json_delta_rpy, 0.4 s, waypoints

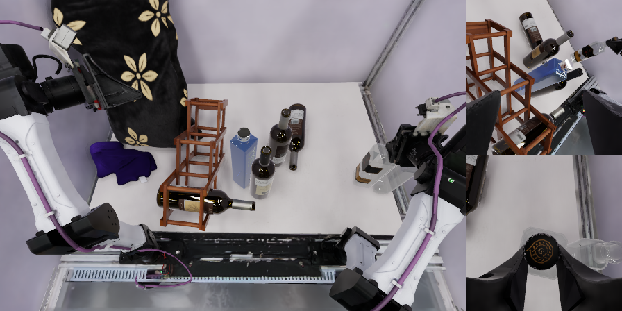R 234 -397 295, 88 -7 -47, -5 -100 6, 29. L 275 263 453, 61 -75 -25, -50 -62 61, 84. Camera -112 13 853, 49 3 -87, 1 -100 -3

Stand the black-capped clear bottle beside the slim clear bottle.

{"right": {"position": {"x": 0.4, "y": 3.3, "z": -36.1}, "rotation": {"roll": 3.2, "pitch": 2.6, "yaw": 2.0}, "grip": 0.00}, "left": {"position": {"x": -0.1, "y": -0.1, "z": 0.2}, "grip": 1.00}}
